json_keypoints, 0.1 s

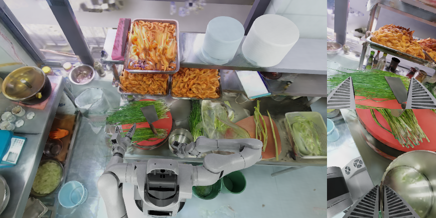R 265 -95 142, 23 29 -93, 89 -45 8, 8. L 355 251 371, 93 -3 -38, 9 -95 30, 119. Camera -145 6 1602, 46 0 -89, 4 -100 2
{"right": {"points": [238.3, -130.7, 253.7, 253.0, -89.3, 141.2, 277.7, -101.6, 143.3]}, "left": {"points": [243.8, 254.2, 415.9, 361.4, 185.0, 391.4, 348.6, 317.0, 350.2]}}

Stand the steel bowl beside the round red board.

{"right": {"points": [236.8, -129.4, 239.1, 254.4, -89.1, 127.0, 272.3, -98.0, 128.4]}}
